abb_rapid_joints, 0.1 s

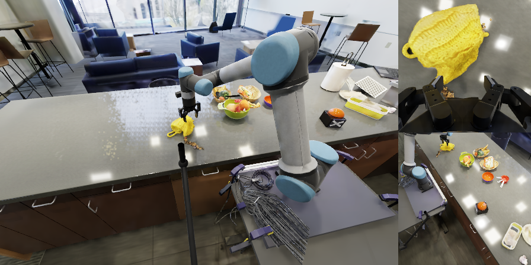R joints -152 -61 93 -120 -92 10, 494 408 117, -3 -5 -100, 31 -95 4, 70. Camera -269 543 721, 71 -17 -68, -24 -97 0
MoveAbsJ [-151.8,-60.6,92.9,-119.7,-92.0,10.5], vmax, fine, tool0;
g_MoveTo 69.7;

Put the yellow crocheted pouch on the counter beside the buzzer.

MoveAbsJ [-148.0,-61.5,95.0,-123.4,-90.0,17.4], vmax, fine, tool0;
